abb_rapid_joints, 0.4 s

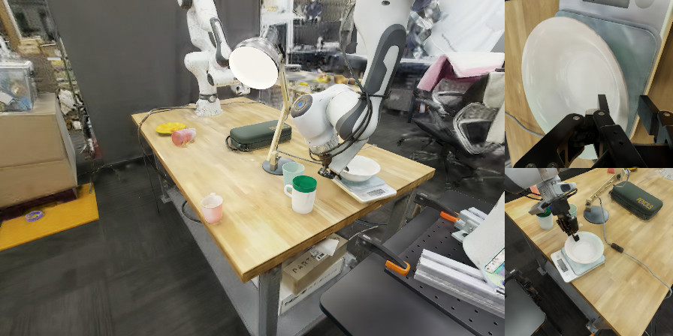R joints -8 35 5 -130 -72 137 66, 453 -125 62, -5 -62 -79, 6 78 -62, 35. Camera 11 560 508, 72 -50 -49, -58 -82 -2
MoveAbsJ [-7.5,34.7,4.9,-130.0,-72.1,136.8,66.3], vmax, fine, tool0;
g_MoveTo 35.3;

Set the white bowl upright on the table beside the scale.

MoveAbsJ [-7.7,34.7,4.9,-130.0,-72.1,136.9,66.2], vmax, fine, tool0;
g_MoveTo 0.0;
